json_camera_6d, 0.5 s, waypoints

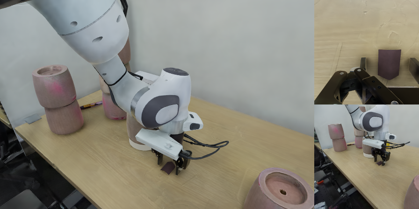R 40 213 694, -4 88 48, -81 -31 50, 68. Camera 556, 0 -85 -52
{"arm": {"position": [0.040, 0.213, 0.694], "rotation": [-0.588, 0.370, -0.719, -0.808, -0.309, 0.502], "gripper": 0.068}}

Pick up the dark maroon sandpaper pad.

{"arm": {"position": [0.039, 0.210, 0.695], "rotation": [-0.588, 0.377, -0.716, -0.808, -0.309, 0.501], "gripper": 0.068}}
